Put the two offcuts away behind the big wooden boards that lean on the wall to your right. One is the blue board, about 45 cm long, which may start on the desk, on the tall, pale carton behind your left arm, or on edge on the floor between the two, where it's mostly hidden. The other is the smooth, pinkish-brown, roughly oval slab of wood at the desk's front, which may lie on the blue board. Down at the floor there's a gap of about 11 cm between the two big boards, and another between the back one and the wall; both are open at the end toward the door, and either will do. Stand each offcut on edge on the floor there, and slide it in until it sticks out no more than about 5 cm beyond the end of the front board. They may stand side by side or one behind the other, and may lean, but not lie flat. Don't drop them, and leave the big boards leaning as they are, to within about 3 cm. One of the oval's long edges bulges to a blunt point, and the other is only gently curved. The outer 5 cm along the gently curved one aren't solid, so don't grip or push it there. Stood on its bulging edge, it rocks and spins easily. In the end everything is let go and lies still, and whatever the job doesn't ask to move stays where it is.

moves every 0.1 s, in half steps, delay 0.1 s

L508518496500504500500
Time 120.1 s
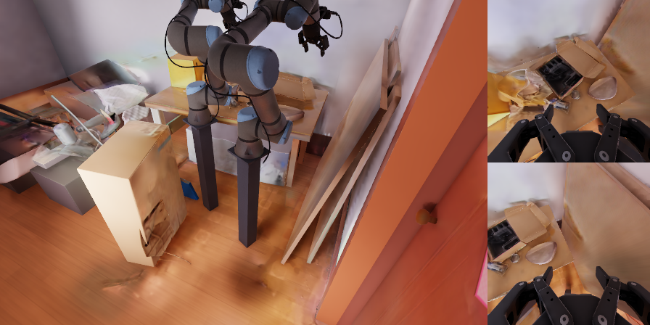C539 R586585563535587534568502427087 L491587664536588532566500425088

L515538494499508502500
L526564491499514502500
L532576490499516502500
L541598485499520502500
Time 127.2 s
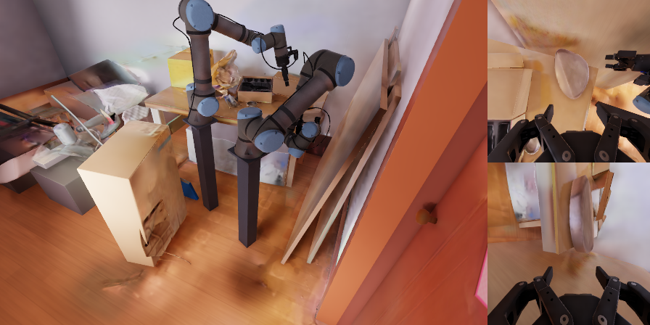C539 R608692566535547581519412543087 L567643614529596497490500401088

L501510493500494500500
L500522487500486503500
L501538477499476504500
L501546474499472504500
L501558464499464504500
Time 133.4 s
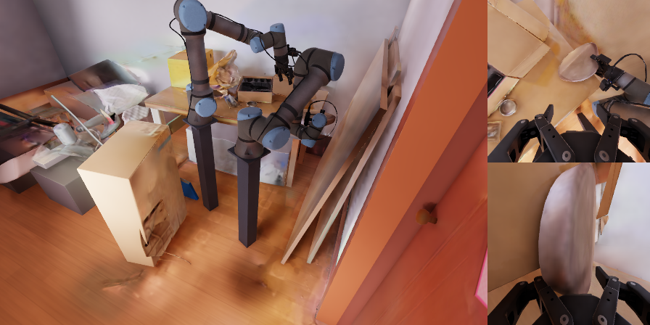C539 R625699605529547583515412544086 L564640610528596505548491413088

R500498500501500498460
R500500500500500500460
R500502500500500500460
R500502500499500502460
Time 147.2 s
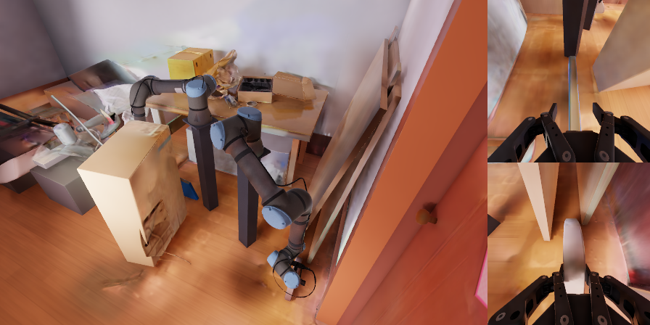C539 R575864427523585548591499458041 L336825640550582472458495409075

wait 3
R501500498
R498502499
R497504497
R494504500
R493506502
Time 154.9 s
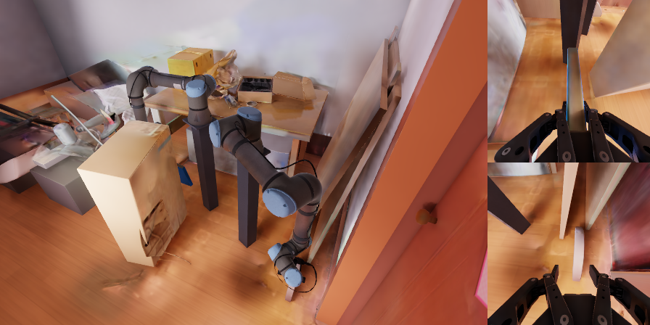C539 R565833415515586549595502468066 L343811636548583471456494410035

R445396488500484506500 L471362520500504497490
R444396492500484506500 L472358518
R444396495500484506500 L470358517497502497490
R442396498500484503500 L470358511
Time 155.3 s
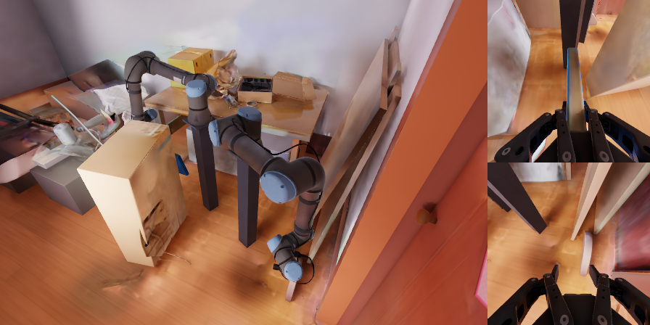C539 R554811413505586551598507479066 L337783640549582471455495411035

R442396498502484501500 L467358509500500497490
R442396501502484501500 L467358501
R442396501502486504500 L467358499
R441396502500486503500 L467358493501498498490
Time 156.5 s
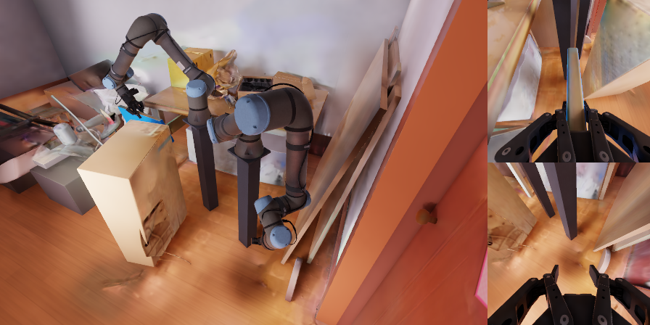C539 R523755415488585552599511506066 L321708635553581475458499409035

R440398507500484503500 L478360461500494497490
R440398507499484502500 L482360459500492497490
R438398508499486502500 L485360456500492497490
R438398508497486503500 L490362453501492498490
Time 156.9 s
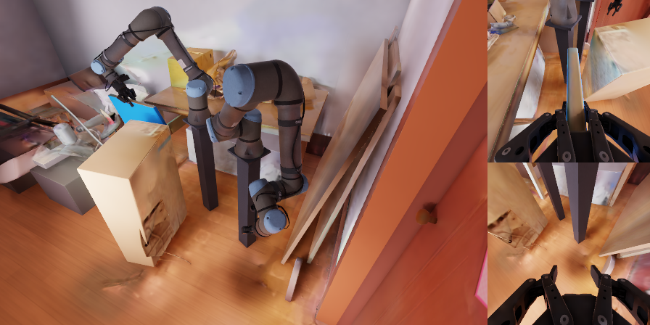C539 R511736417482584550598512516071 L317682628555580477461501408035

R438398508497486503500 L493364450
R440398510496484502500 L498366441502494501490
R440398510497484500500 L500370435502494504490
R441398508497484503500 L506374424505494507490
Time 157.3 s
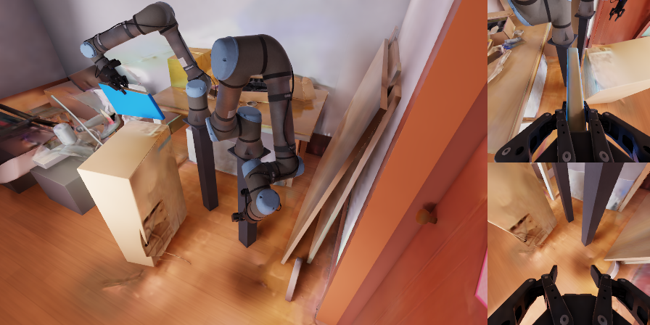C539 R499715419475585546595514526071 L316653617557580481466502406035

R441398508497484503500 L510380420506496508490
R443398509497484503500 L516390409508498515490
R441396508496484502500 L520396402509498518490
R443396509496484502500 L527410390508502525490
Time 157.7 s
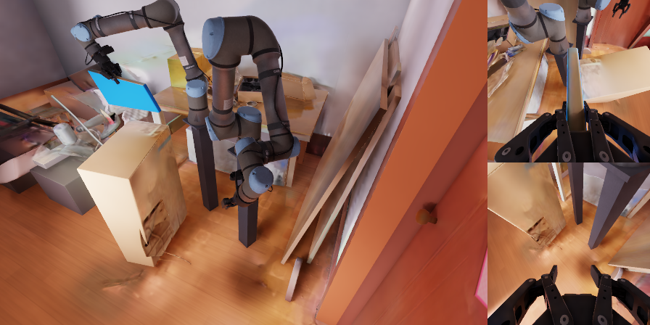C539 R488696420469585542592515536071 L318632602551585486468504405035

R443396509495484503500 L528420383508502528490
R441398511495482503500 L534436375507506532490
R440398512495482503500 L537444372504506532490
R440398515495482503500 L544458370500510531490
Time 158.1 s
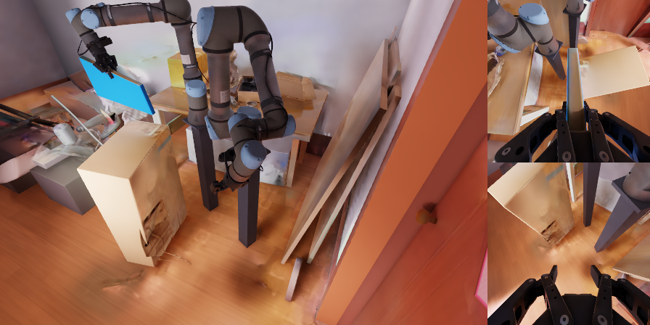C539 R477677422463586536587518545071 L324618580535593490466503406035

R440398515495484503500 L546464367496510530490
R439400517495484503500 L550474365491510526490
R438400518495484503500 L553480365488510524490
R435402521495484503500 L558488366487510518490
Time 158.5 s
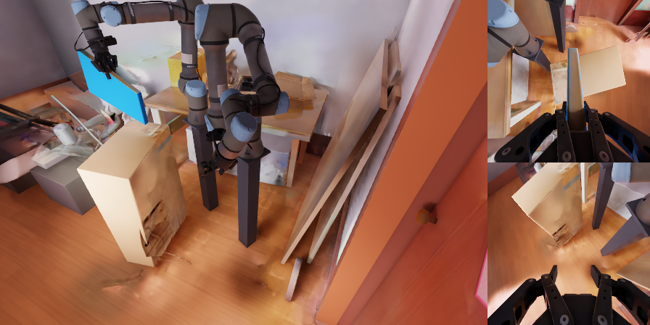C539 R466658426458586529582522554071 L333612555517598485460493409035

R434402523495484503500 L562494367486508514490
R431406526496484505500 L565500369486506507490
R432408529495484506500 L568504369486506504490
R429410532495484506500 L569510370486506498490
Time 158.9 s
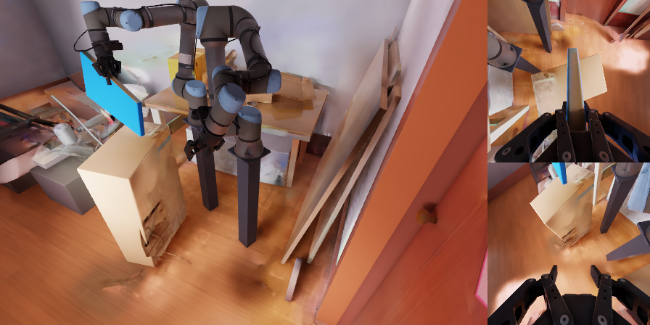C539 R456642430454586522576525560071 L343611534508597478457483411035

R426410535495484506500 L571514372485504496490
R422414537498484506500 L571518372485502493490
R421418538498486506500 L571522372486502491490
R417426540498486506500 L571526372485502487490
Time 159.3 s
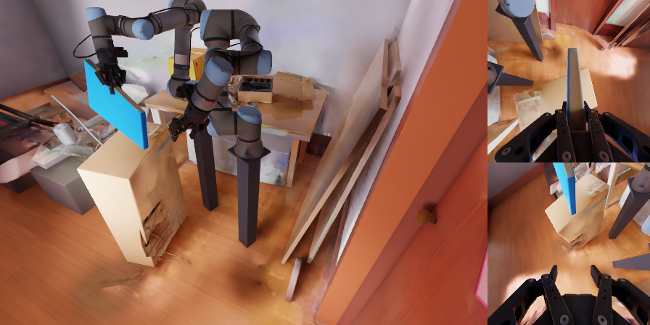C539 R442626436449585515568529567071 L356613511510595469454477414035

R413430542498488509500 L571526372484502484490
R407440539499488510500 L567526376483502483490
R403448538501490508500 L566526381482500485490
R406468534502490507500 L558524397482500485490
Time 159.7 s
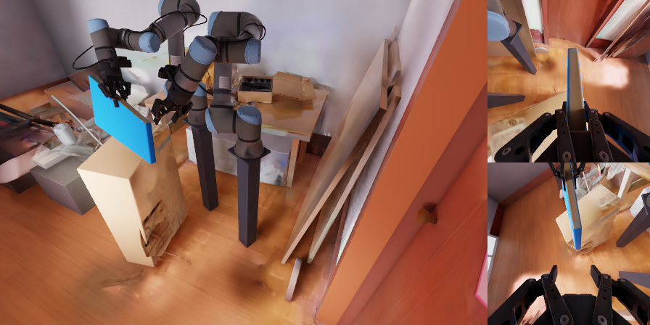C539 R424612445443582509560533573071 L371619485518589458450472418035

R411480532504492508500 L554522404482498485490
R423496527505494507500 L543518421483498486490
R430502525503498505500 L539516428483498486490
R445508519503498503500 L529512443486498488490
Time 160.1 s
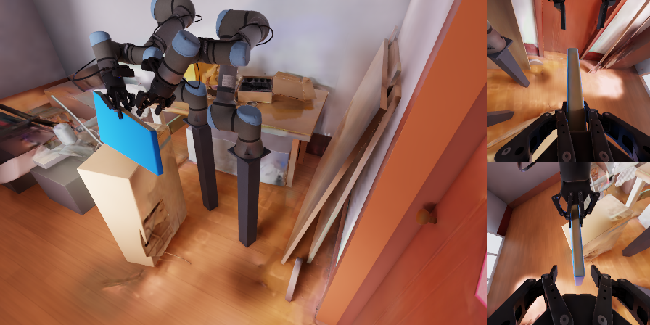C539 R409609450439579508555534576071 L380623468527582449448468421035

R454508514 L525510451488498490490
R475506508 L513504472491498495490
R490504502 L507502488
hold
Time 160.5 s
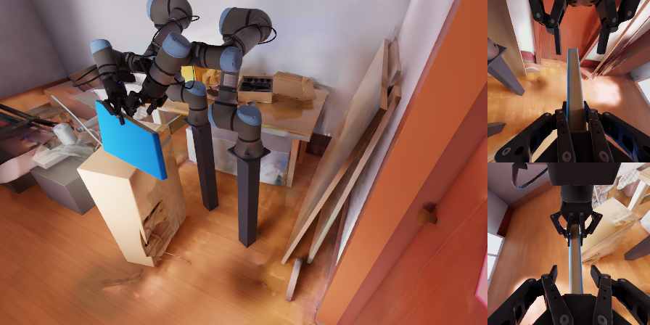C539 R401610453439579508554534577071 L384624461532577444447465423035

hold
L500496497
L500496497
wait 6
R492514504502500501500
R485528508500500503500
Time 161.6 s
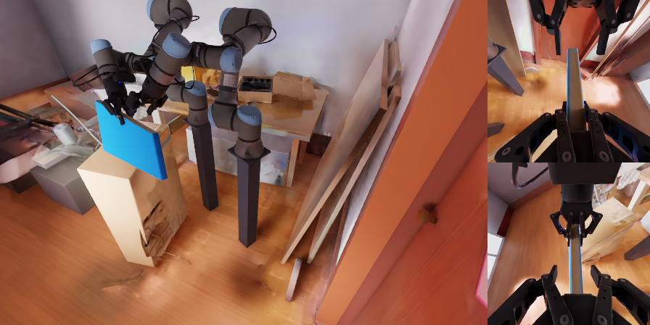C539 R401610453439578508554534577071 L384624461532576443447465423035

R477542512
R476544514500500503500
R474542509
R474536507
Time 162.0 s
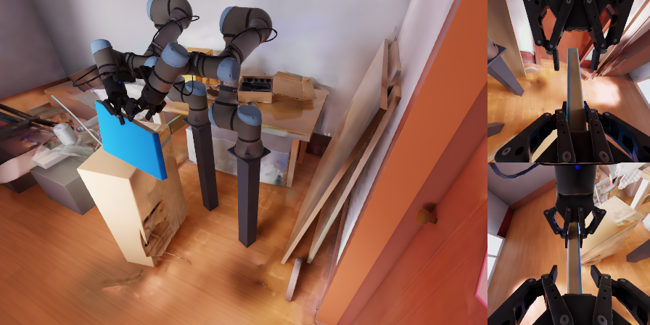C539 R398617455437577509553535577071 L384624461532576443447465423035

R473532504
R475532505
R475532505
R475530505
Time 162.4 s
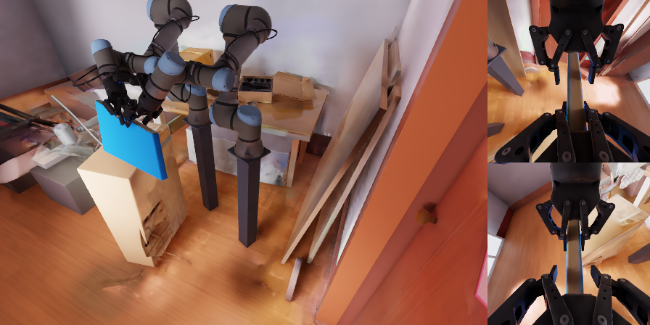C539 R393623455437577509553535577071 L384624461532576443447465423035

R483518501500500500460
R494508500500500500460
R500500500500500500460
R500500500500500500460
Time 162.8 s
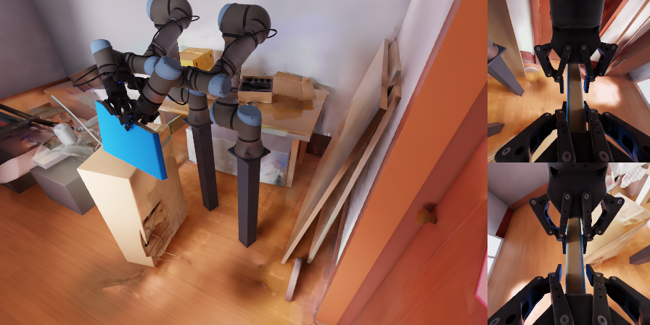C539 R390627456437577509553534577045 L384624461532576443447465423035

R500498500500500500463
R500498500500500500465
R500498500500500500465
R500498500500500500465
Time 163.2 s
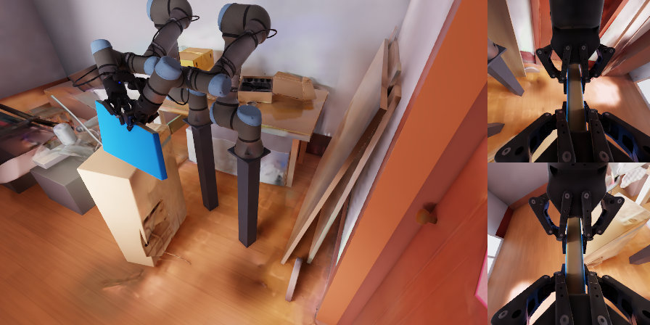C539 R390627456437577509553534577036 L384624461532576443447465423035

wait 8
L499502502500500500540
L499502502500500500540
L499502502500500500540
L499504502503500500540
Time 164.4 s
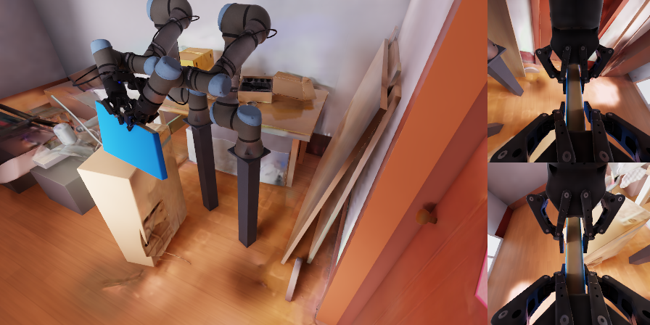C539 R390627456437577509553534577036 L384624461532576443447464423049

L499504502503500500533
L500502500500500500520
L500502500500500500508
hold
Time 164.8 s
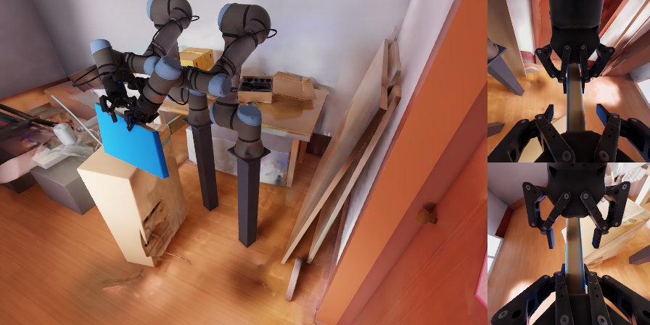C539 R390627456437577509553534577036 L384624461532576443447465423088

hold
hold
hold
hold
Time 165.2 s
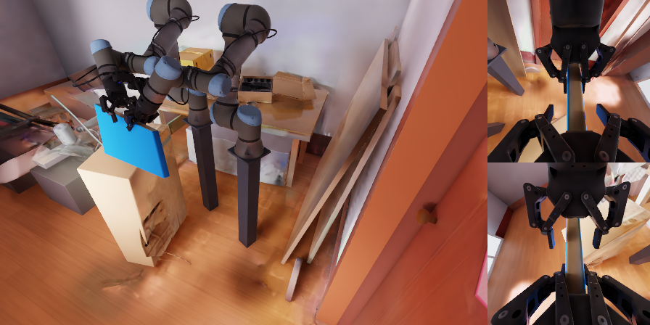C539 R390626456437577509553534577036 L384624461532576444447465423088

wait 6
L494486510
L489472519
L483454533
L481446539
R503504484500498500490 L478442545
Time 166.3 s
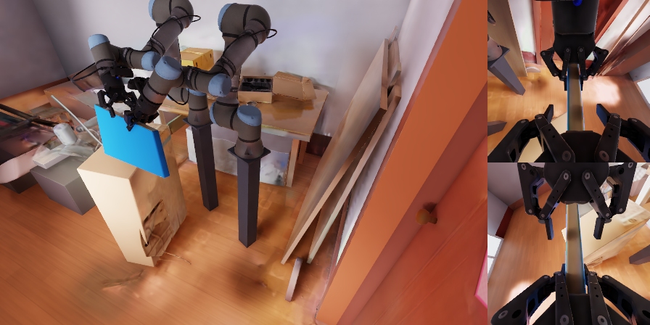C539 R390626456437577509553534577036 L382620464532576444447465423088

R507508470 L478442545
R514514446498498499490 L482450537
R517518436497498497490 L484456531
R523526420498496496490 L492474516
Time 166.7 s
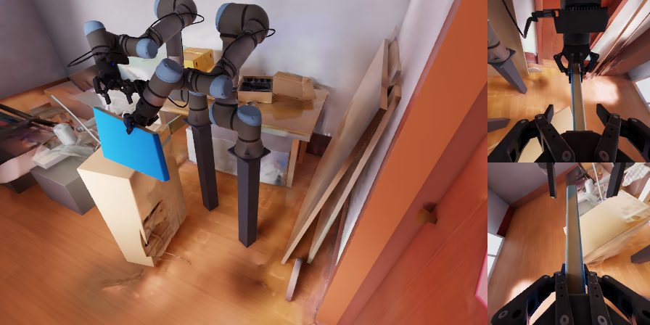C539 R392628449437577508553535578036 L377609472532576444447465423088

R528532411 L496488507
R535544396501498493490
R540552390501500493490
R546566382502500488490
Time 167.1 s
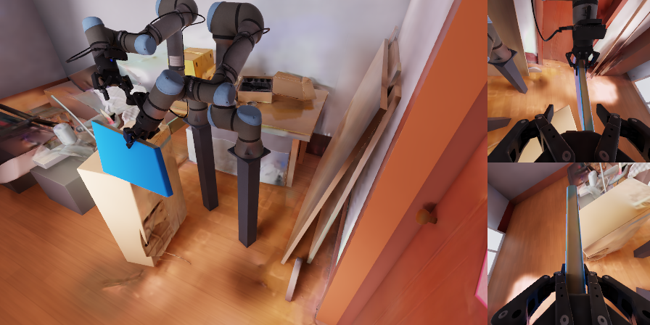C539 R397634432439579506552534578036 L377607474532576444447465423088

R551572383503502490490
R555584387505504488490
R559588393505506488490
R564598402505508488490
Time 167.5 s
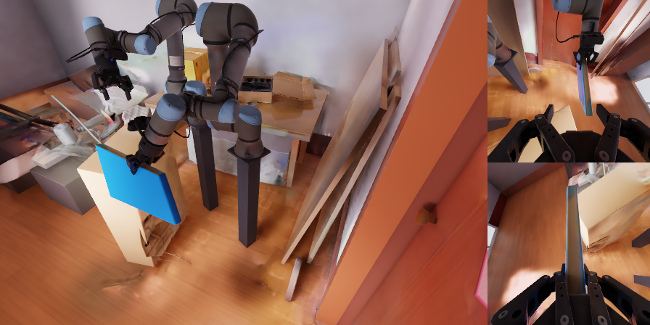C539 R406647411445583508556529578036 L377607474532576444447465423088

R564600408505510488490
R568608419506512490490
R570608423507514488490
R576614434507516488490
